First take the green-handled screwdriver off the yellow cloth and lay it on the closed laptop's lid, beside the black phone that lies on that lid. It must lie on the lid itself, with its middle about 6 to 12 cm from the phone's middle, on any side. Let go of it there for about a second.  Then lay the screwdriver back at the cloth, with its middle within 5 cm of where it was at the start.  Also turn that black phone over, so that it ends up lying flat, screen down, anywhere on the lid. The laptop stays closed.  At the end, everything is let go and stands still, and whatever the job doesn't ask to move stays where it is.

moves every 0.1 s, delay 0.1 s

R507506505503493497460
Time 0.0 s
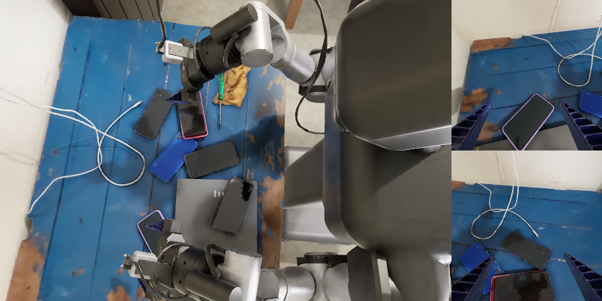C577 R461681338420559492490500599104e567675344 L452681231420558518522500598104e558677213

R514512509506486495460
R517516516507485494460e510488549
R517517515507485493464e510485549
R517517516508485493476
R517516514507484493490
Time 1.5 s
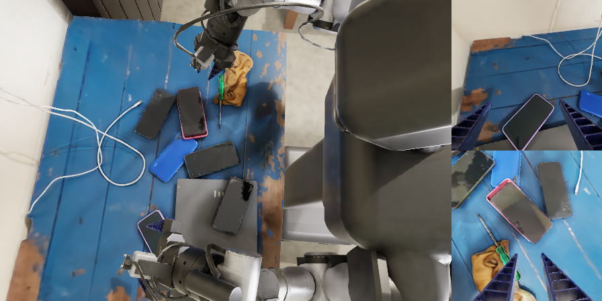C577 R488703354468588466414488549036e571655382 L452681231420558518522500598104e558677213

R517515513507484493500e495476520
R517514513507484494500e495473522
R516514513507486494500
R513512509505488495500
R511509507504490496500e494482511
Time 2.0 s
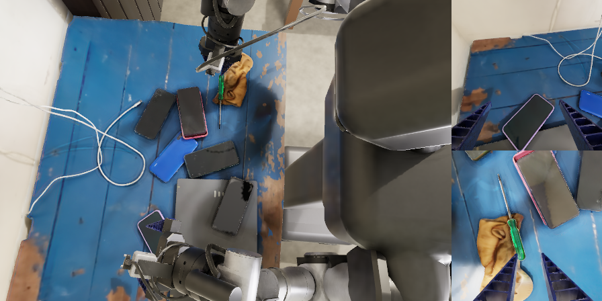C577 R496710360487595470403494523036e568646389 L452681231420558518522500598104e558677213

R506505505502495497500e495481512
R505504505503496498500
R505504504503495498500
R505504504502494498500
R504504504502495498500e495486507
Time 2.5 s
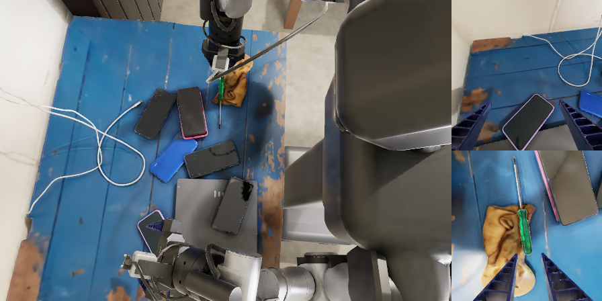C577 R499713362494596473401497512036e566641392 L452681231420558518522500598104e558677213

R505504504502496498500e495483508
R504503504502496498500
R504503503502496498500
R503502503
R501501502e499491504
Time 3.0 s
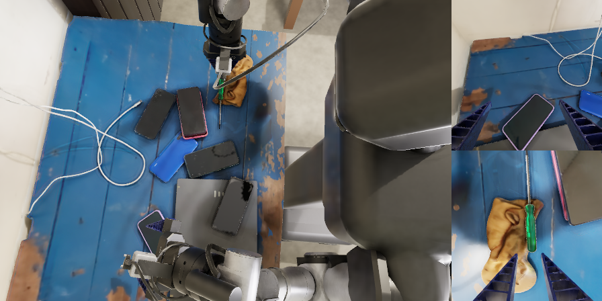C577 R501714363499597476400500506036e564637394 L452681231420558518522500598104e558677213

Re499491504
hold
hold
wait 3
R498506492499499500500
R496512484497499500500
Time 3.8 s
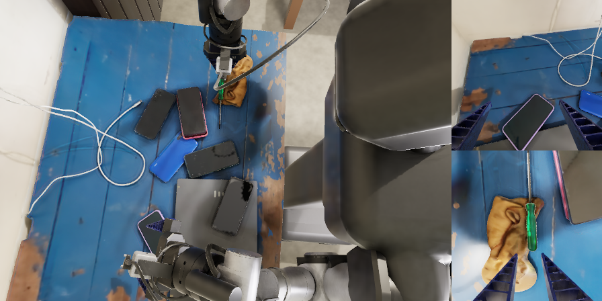C577 R501715362499597476400500505036e563636395 L452681231420558518522500598104e558677213

R497509488
R498509492499499501500e494497500
R497511490e493496501
R499511490499499499500
R499506495
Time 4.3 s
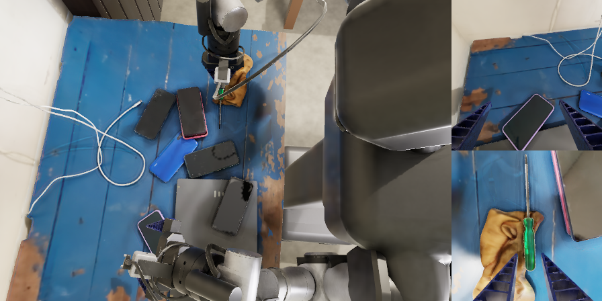C577 R499721356499596473400500504036e561637394 L452681231420558518522500598104e558677213

R500506497
R500507496
R500507495e495494502
R499506496e494491503
R500506499
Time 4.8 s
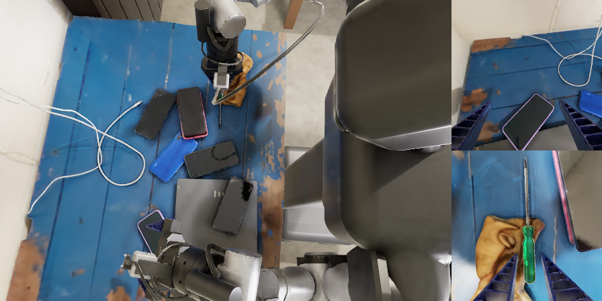C577 R499724354499596472400500504036e559638393 L452681231420558518522500598104e558677213

R501506497
R500505497
R500504498e496494502
R499502499e496493503
hold
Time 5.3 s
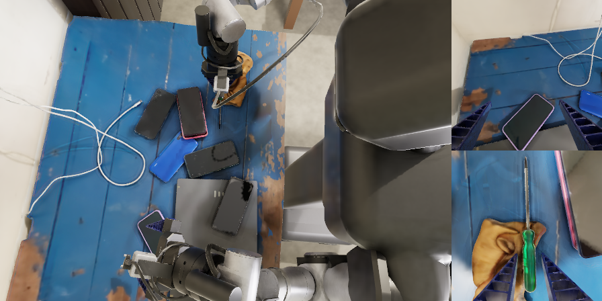C577 R499726353499596472400500504036e558637393 L452681231420558518522500598104e558677213

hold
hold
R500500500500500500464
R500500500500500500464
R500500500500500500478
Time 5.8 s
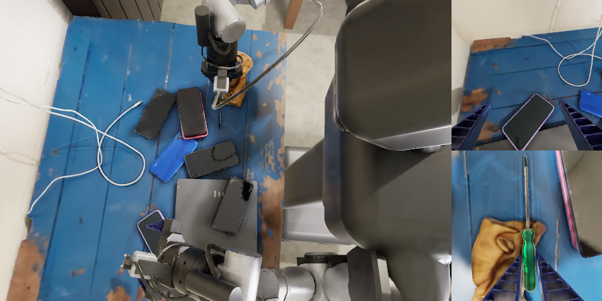C577 R499726353499596472400500504017e557635394 L452681231420558518522500598104e558677213

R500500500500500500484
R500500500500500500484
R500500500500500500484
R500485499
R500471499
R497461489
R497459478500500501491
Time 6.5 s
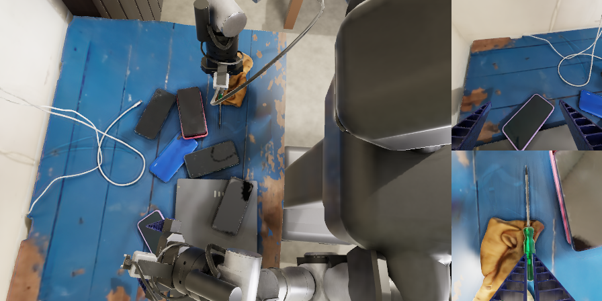C577 R499716352500596472400501505000e557632395 L452681231420558518522500598104e558677213

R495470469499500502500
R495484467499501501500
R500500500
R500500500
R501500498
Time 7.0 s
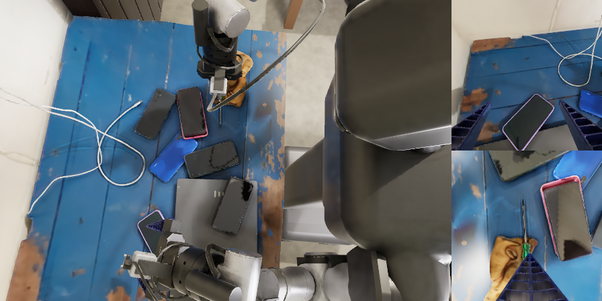C577 R498709345498596472400500508000e553631395 L452681231420558518522500598104e558677213

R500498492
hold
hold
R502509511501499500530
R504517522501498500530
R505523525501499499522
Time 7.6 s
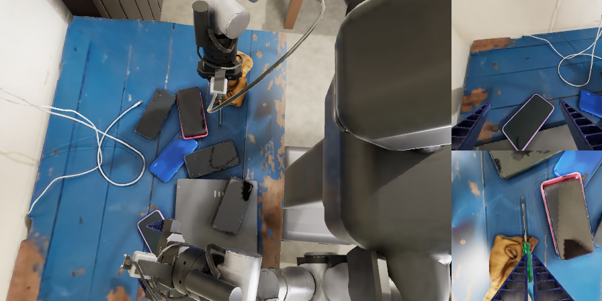C577 R498712346498596472400499505026e554631395 L452681231420558518522500598104e558677213

R504522520501500499505
R504519515
R503511508500499500500
R501511504
R500513502e497500499
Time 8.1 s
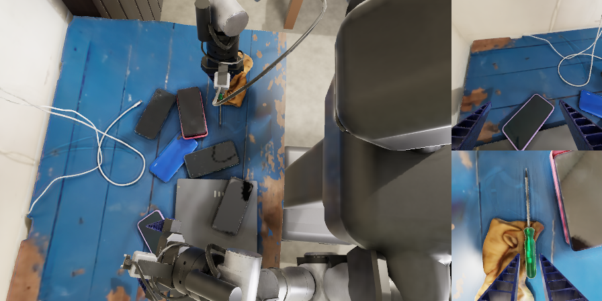C577 R499720353499596473400499503030e557632395 L452681231420558518522500598104e558677213

R502513502e496498500
R501509502
R500508502
R499507501
R500506501
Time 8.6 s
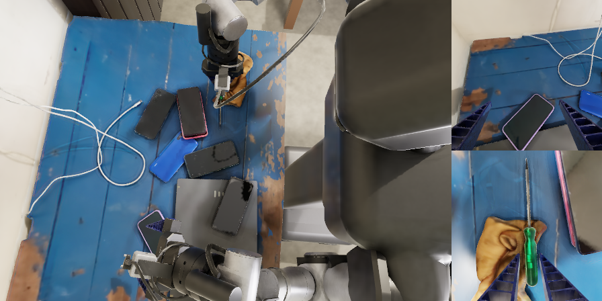C577 R500725354499596473400500503030e557632395 L452681231420558518522500598104e558677213

R500506501
R501507501e496496500
R501506501e495494501
R500502501
hold
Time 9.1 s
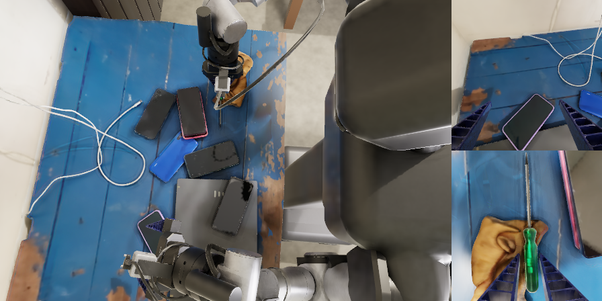C577 R500727354499596472400500503030e556632395 L452681231420558518522500598104e558677213

hold
hold
R499500501500500499470
R499500501500499499470
R499500500500499500483
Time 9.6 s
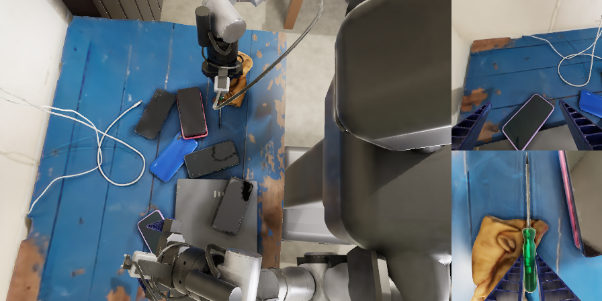C577 R499727354500596473400500503018e555632395 L452681231420558518522500598104e558677213

R500500499500500500483
R500500499500500500483
hold
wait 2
R500486499
R500471499
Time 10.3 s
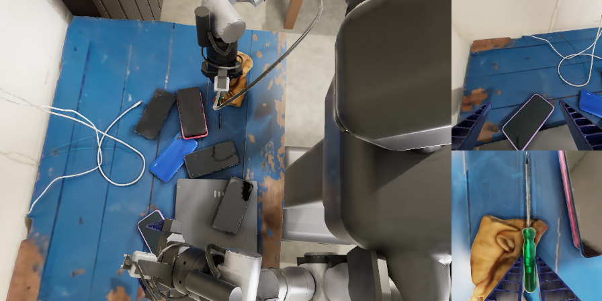C577 R500725354500596472400501503018e555631395 L452681231420558518522500598104e558677213

R495460490
R495457479500501501490
R494469470499501501490
R494483467500501501490
R495490467
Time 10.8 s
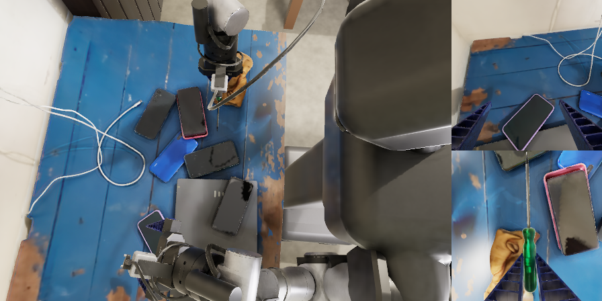C577 R498709343499596472400501506019e551627395 L452681231420558518522500598104e558677213

R495494466499501501490
R495498465
R496499465500501500490
R495499466500501500490
R495499465499501501490
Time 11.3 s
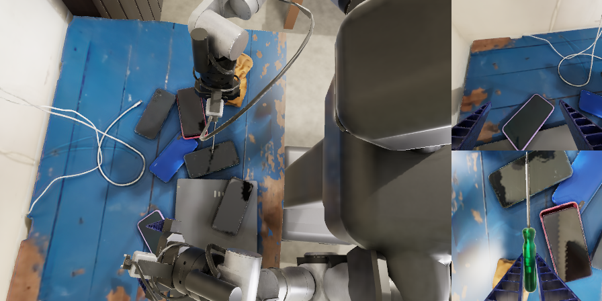C577 R496708325498596472400501508019e541634388 L452681231420558518522500598104e558677213

R495499466499502501490
R495499466
R495499465500501500490
R495499467
R495499467500502500490e485515474
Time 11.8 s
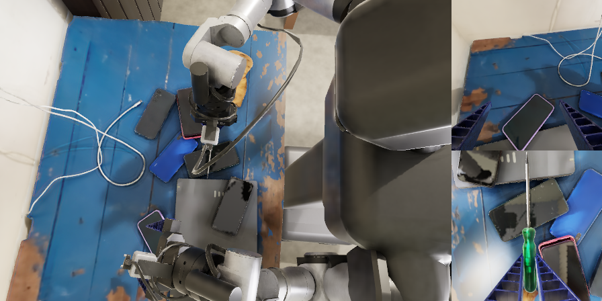C577 R493708307497596471401501511019e532641377 L452681231420558518522500598104e558677213

R494500466e486514472
R494499466499502501490
R494499468
R495500467500502500490
R495500467
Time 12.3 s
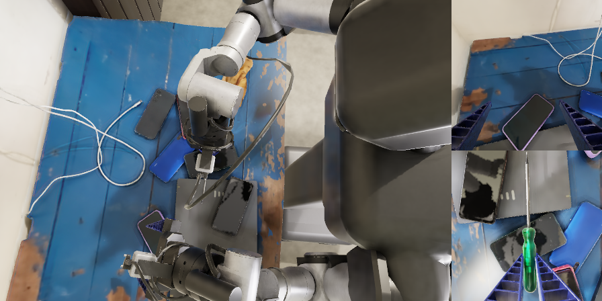C577 R491708289496595470401500514019e524646363 L452681231420558518522500598104e558677213

R495500467500502500490
R494500467
R494500468500502500490
R494503468500503501490
R495505468
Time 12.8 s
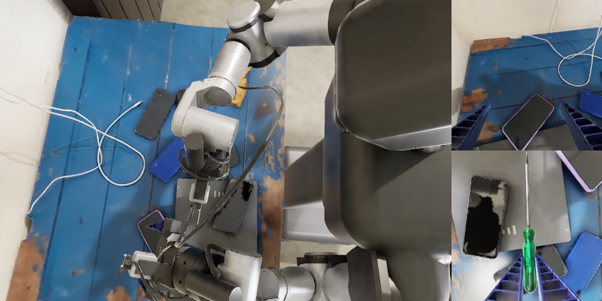C577 R488708272495595470402500517019e518647348 L452681231420558518522500598104e558677213

R496505471500502500490
R495504482
R496509490
R497513493e498498495
R499513494e498497496
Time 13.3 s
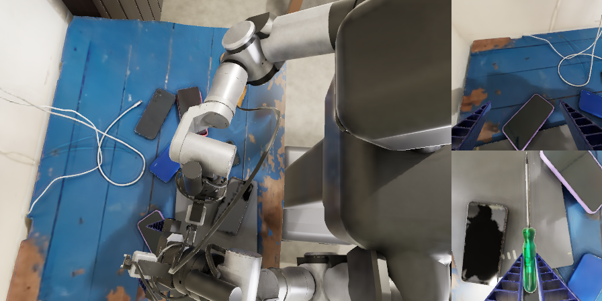C577 R487713262494595470402500519019e516648338 L452681231420558518522500598104e558677213

R498510496
R498508496
R498506497
R498506498
R499506498
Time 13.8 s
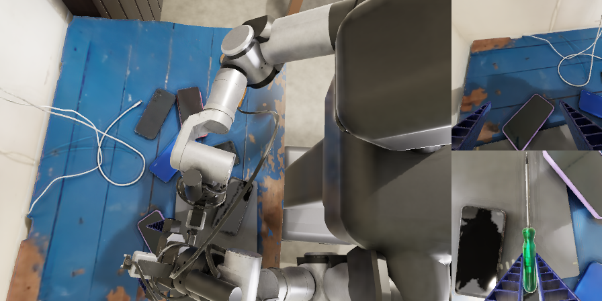C577 R486717260494595470402500519019e516647336 L452681231420558518522500598104e558677213

R499506498
R499506497e496495499
R499504498e495493500
R497501501
R498500502
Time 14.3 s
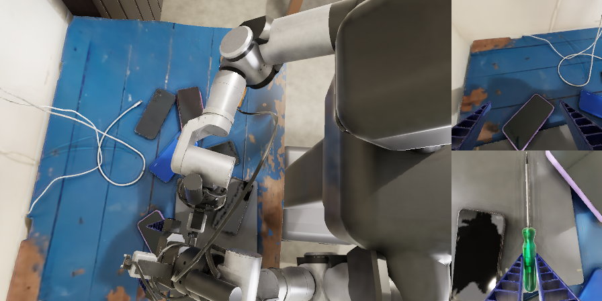C577 R486719258494595470402500519019e515646335 L452681231420558518522500598104e558677213

hold
hold
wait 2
R500502500
R501504501
R502506502
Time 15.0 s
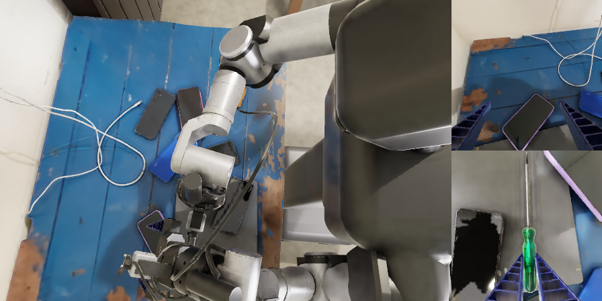C577 R486719259494595470402500519019e515646336 L452681231420558518522500598104e558677213

R502504502
R501504501
R500506501
R501507501e498498503
R501505501e497496503
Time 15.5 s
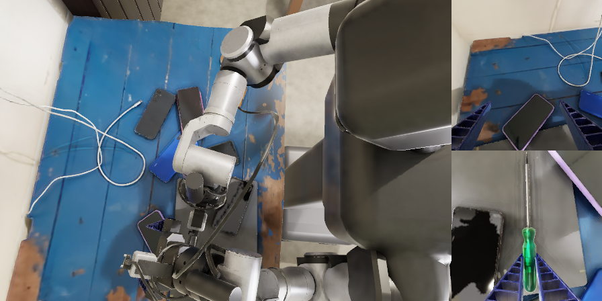C577 R487722259494595470402500519019e516647336 L452681231420558518522500598104e558677213

R499504502
R499506501
R499507501
R500505501
R500505501
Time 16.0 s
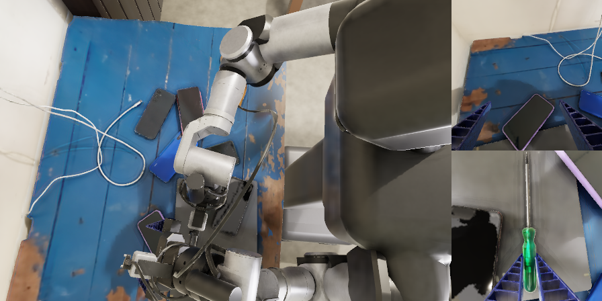C577 R487724259494595470402500519019e515646336 L452681231420558518522500598104e558677213

R500506500
R500500500
R500500500
hold
hold
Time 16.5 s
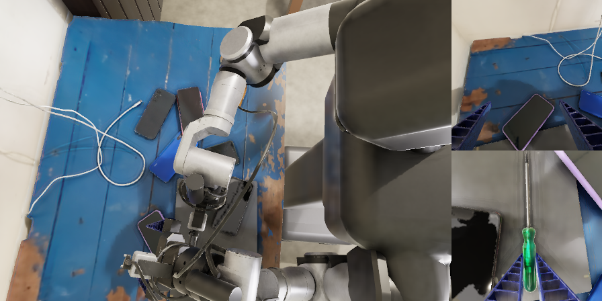C577 R486724259494595470402500519019e515647336 L452681231420558518522500598104e558677213

R500501500500500500522
R500501500500500500523
R500501500500500500518
hold
hold
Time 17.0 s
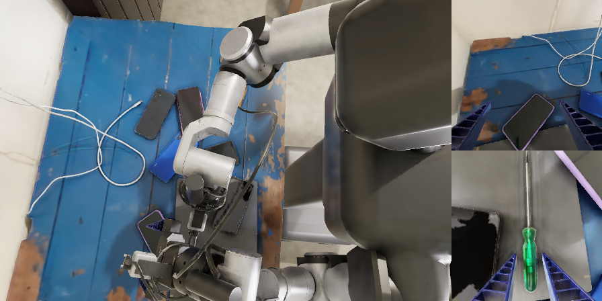C577 R486724259494595470402500519040e515647335 L452681231420558518522500598104e558677213

hold
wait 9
R500500500500500500461
R500500500500500500461
R500499500500500500475
R500499500500500500483
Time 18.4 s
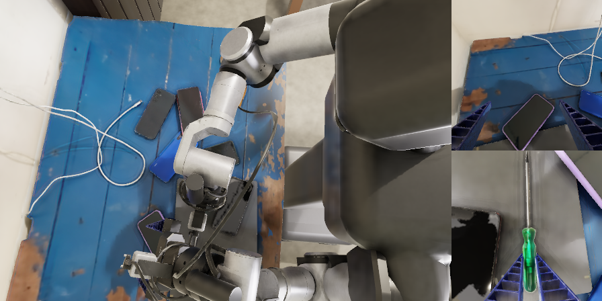C577 R486724259494595470402500519018e515646336 L452681231420558518522500598104e558677213

R500500500500500500483
R500500500500500500483
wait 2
R500486502
R500472504
R500467519
R503471534499498501490
R504484539500498500490
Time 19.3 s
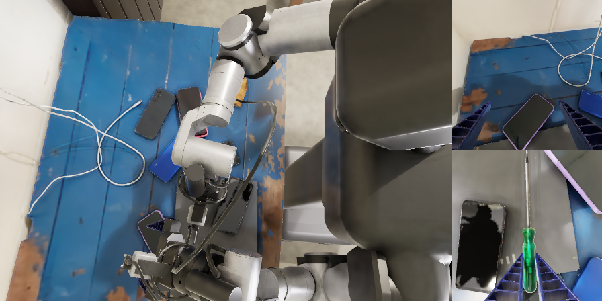C577 R487713267494595470402500519018e515643344 L452681231420558518522500598104e558677213

R505493534500497500490
R505498532
R505499532500499500490
R505499533500498500490
R504499532
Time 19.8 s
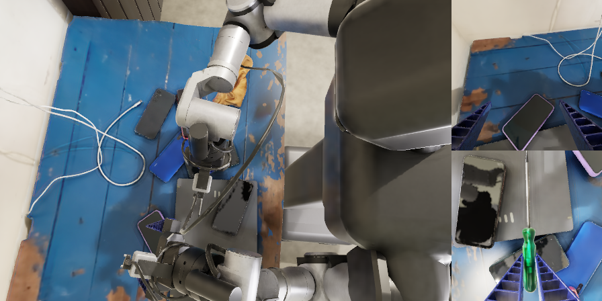C577 R490712285495595470401500515018e519641361 L452681231420558518522500598104e558677213

R504499532500498500490e516500526
R505500534e518500527
R505500533500499499490
R504499533
R503499534500499500490
